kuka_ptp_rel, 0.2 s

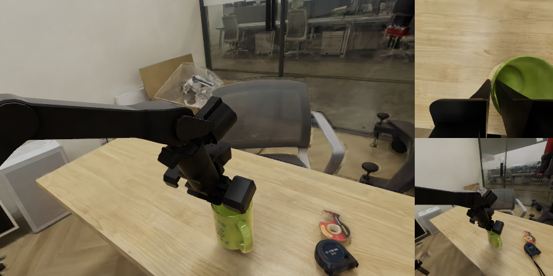R joints -12 142 118 -45 -5 -10, 553 -97 112, 37 2 -93, 0 -100 -2, 5. Camera 232 -336 479, 71 53 -47, 55 -83 -11

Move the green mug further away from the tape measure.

PTP_REL {A1 0.20, A2 -0.13, A3 -0.58, A4 0.49, A5 0.00, A6 0.15}
GRIP(0.0)
